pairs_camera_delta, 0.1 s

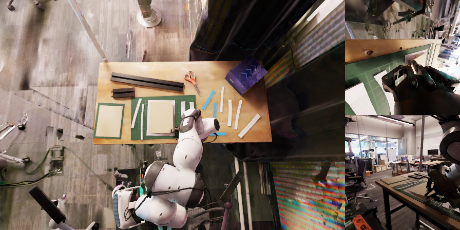R 5 105 1293, -71 16 69, -71 -18 -68, 9. Camera 1308, 0 -24 -97

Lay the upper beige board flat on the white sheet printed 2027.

position x=+1 y=+0 z=-4 rotation rx=+0.0 ry=-0.1 rz=+0.2 grip=-8
